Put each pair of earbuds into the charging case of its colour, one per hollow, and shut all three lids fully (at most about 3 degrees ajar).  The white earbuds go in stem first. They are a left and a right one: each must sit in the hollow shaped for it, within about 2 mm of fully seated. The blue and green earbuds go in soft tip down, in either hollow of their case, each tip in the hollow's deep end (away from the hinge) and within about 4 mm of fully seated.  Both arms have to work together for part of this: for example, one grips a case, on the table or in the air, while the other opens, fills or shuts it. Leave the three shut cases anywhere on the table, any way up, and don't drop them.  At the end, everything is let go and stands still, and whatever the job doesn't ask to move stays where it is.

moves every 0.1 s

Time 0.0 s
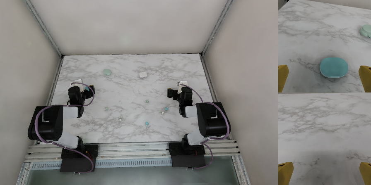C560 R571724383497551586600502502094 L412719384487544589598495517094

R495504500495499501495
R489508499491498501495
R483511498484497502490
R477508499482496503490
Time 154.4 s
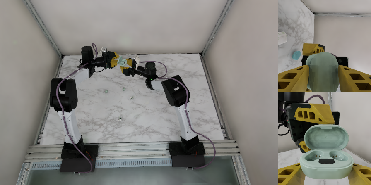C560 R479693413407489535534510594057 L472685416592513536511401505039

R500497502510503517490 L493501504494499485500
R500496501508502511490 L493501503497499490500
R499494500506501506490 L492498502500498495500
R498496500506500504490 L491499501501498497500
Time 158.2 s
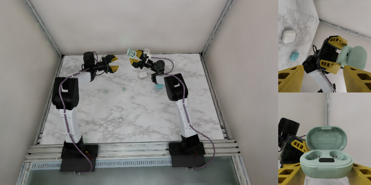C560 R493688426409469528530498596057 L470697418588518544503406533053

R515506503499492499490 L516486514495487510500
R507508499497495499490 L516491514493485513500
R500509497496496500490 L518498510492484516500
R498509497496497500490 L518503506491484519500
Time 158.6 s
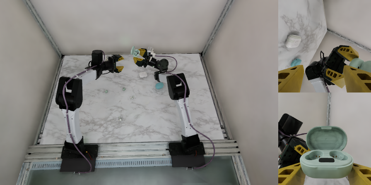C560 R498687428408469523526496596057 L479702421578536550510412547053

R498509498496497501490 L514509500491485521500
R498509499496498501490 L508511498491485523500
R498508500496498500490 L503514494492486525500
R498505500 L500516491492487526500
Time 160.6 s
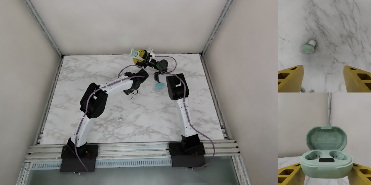C560 R498689428407470522523500597057 L486726388473584547570483570053

L478489491504504527500
L479493497504502522500
L481496501504502517500
L483499502503502515500
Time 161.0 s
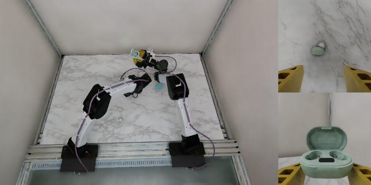C560 R498689428407470522523500597057 L483727386462578550573492567053

L485502501502502514500
L486505499502502513500
L486507498502502513500
L487507498502502513500
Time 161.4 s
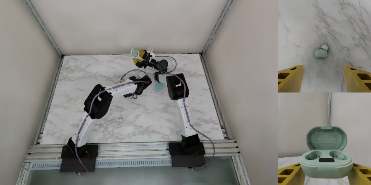C560 R498689428407470522523500597057 L482728386459575551574495567053

L489504500502502511500
L490501501502502509500
L490499501501501508500
L490498501501501508500
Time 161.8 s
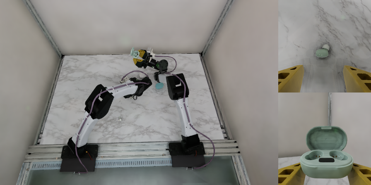C560 R498689428407470522523500597057 L482730386457574552575497566053

L490497501501501508500
L490497501502501507500
L491498500501501507500
L493499499500500505500
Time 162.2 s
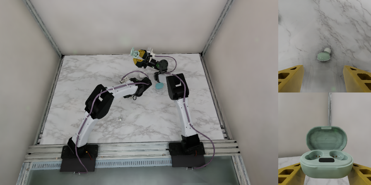C560 R498689428407470522523500597057 L481729386454571553576499565053

L495499499500500503500
L497500498
L498500498
L498500498
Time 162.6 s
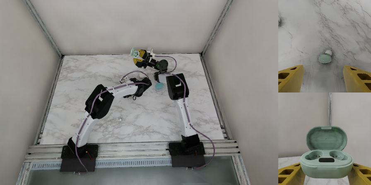C560 R498689428407470522523500597057 L480729386453570554576501565053

L499501498
hold
hold
hold
L498504503499500500495
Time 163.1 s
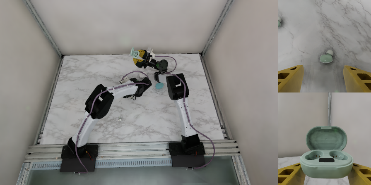C560 R498689428407470522523500597057 L480729386453570553576502565052

L497508507500500500495
L495511509500500500490
L496513510500500499490
L496511513501499498490
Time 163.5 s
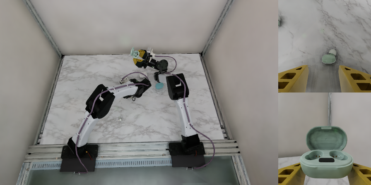C560 R498689428407470522523500597057 L478732386451570552576505564039

L498509514502499497494
L499508513502499497500
L500509511502499496500
L500510511502499497500
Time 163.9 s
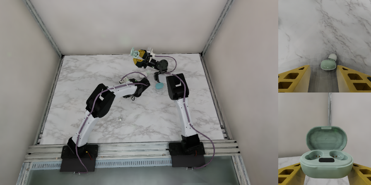C560 R498689428407470522523500597057 L477734388451570552576505564035

L500508510502499497500
L501506509502499496500
L502503508503499496500
L501503508502499496500
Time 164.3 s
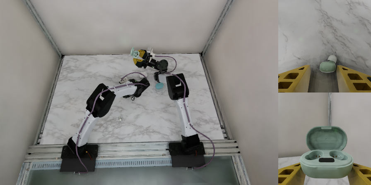C560 R498689428407470522523500597057 L477735388451570552576505564035

L501503507502499496500
L501503507501499496500
L501503506501499497500
L501503504
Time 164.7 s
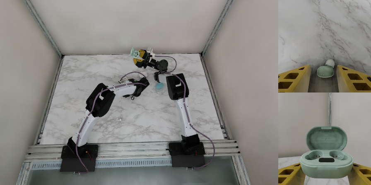C560 R498689428407470522523500597057 L477735390452569553576503565035

L502503501
L504502499
L503502498
L503502498
L503502498
L503502498
L502502499
L502502499
L501502499
L502502499
L501502500
L501502500
L501502500
L502502499
L501502499
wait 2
L502501499
L504501498
L505501498
L505501497
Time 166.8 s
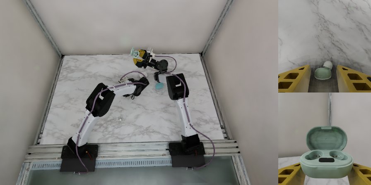C560 R498689428407470522523500597057 L477735391452570553575502566035

L504501496
L503501495
L503501495
L503501495
L503501495
L503501495
L503501495
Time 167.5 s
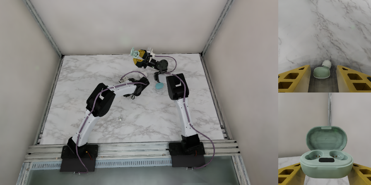C560 R498689428407470522523500597057 L477735391452570553576501566035

L502501496
L500501497
L499501498
L498501499
L498501499
L498501499
L498501499
L498501499
L498501499
L498501499
L498501499
L499501499
L497501499499500500495
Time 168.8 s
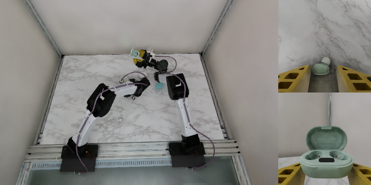C560 R498689428407470522523500597057 L478735390452569554576501565034

L496501500499500500495
L497501500499500500495
L497502500
L497501500
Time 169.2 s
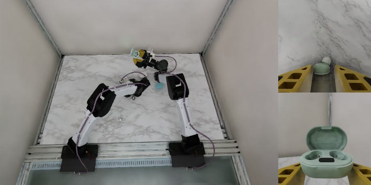C560 R498689428407470522523500597057 L478735390452569554576501566029

L497501500
L497502500
L497501500
L497501501
L497501500
L497501500
L497501500
L497502500
L497502500
L497501500
L496500501
L496499501
L496499501
L496499501
L496499501
L496499501
L497499501
L498499500
L498499500
L498499500
L498499500
L498499500
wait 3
L498499500
hold
L497499501
L496499502
L496499501
L496499501
L496499501
L496499501
L496499501
L496499501
L496499501
L496499501
L496499501
L496499501
L496499501
L496499501
L496499501
L496499501
L496499501
L496496501
L496492501
L496493501
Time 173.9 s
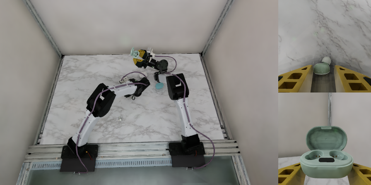C560 R498689428407470522523500597057 L478735390453570553576501565028

L496494501
L496496501
L496497501
L496499501
L496500501
L496500501
L496500501
L496500501
L496499501
L496500501
L496500501
L496500501
L496500501
L496500501
L496499501
L496500501
L496500501
L496500501
L496500501
L496500501
L501496496500500501504
L504494492
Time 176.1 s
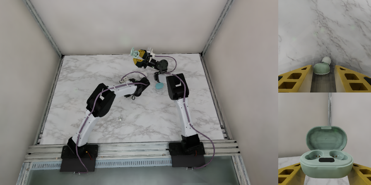C560 R498689428407470522523500597057 L478735390453570553576501565030

L505493491
L504492491
L505491490
L502492494
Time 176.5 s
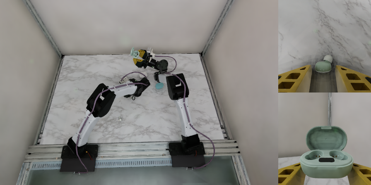C560 R498689428407470522523500597057 L478735389452570553575501566032

L500493498
L499494501
L498494502
L497496503
L497499504
L496500505
L496500505
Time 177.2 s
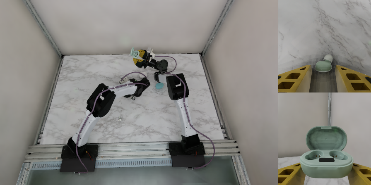C560 R498689428407470522523500597057 L478735389452571553575502566032

L496500505
L497500505
L497500505
L497500505
L497500505
L497500505
L497500505
L497500505
L497500505
L497500505
L497500505
L497500505
L496496505503500502500
L496492506505500504500
L495492506505500504500
L496493505504500503500
L496493505504500503500
L496493505504500503500
L496495505504500504500
L496497505504500504500
L496498505504500503500
L496500505504500503500
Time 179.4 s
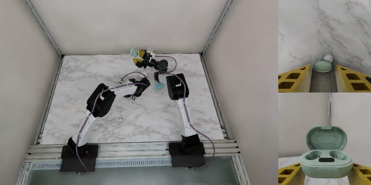C560 R498689428407470522523500597057 L478735389452570553576502565032

L496500505504500503500
L496500505504500503500
L496499505503500503500
L496500505503500503500
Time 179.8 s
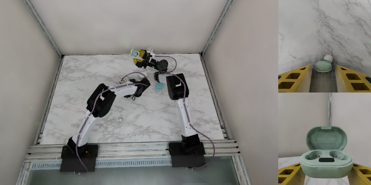C560 R498689428407470522523500597057 L478735389452570553576502565032

L496500505503500503500
L496500505503500503500
L496500505503500503500
L496500505503500503500
L496500505503500503500
L496499505503500503500
L496500505503500503500
L496500505503500503500
L496500505503500503500
L499492501502500501500
L503485498500500500500
L507479493
L510473489500501499500
L509474492
L509474496504500499500
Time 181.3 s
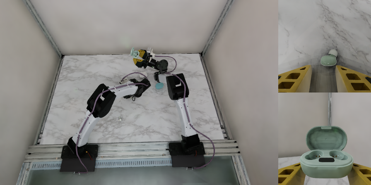C560 R498689428407470522523500597057 L478735386451572550576506565032

L509474500505500498500
L508474503506500498500
L508474504506500498500
L508474505507500498500
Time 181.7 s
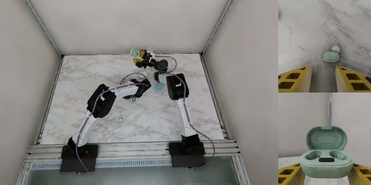C560 R498689428407470522523500597057 L479735384451573548576508565032

L508475506507500497500
L506477509508500497500
L504479510507499498500
L502485509506499499500
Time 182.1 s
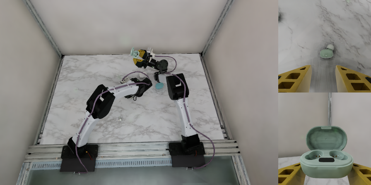C560 R498689428407470522523500597057 L481731385453573550576505565032

L499492506505499500500
L496498503503500502500
L496501502
L497503501
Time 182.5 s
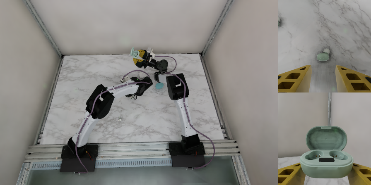C560 R498689428407470522523500597057 L481728386453571553576502565032

L497504500
L499503500
L500502501
hold
